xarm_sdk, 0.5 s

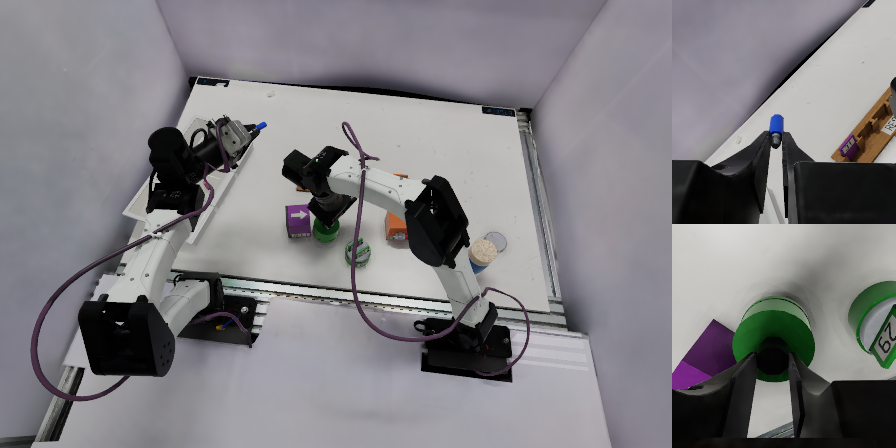R 246 56 71, 26 -17 -95, -62 -78 -3, 24. L 320 225 299, 77 -63 1, -55 -68 -48, 11. Camera -198 5 891, 47 3 -88, 11 -99 2
right.set_servo_cartesian([245.5, 55.9, 70.6, -178.0, -17.7, -39.3])
right.set_gripper_position(243)
left.set_servo_cartesian([320.3, 224.6, 299.0, -88.4, -61.1, -130.8])
left.set_gripper_position(115)

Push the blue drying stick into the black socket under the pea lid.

right.set_servo_cartesian([257.8, 39.5, 64.8, -178.8, -24.9, -40.1])
right.set_gripper_position(0)
left.set_servo_cartesian([314.5, 218.5, 322.4, -82.0, -55.9, -138.8])
left.set_gripper_position(0)
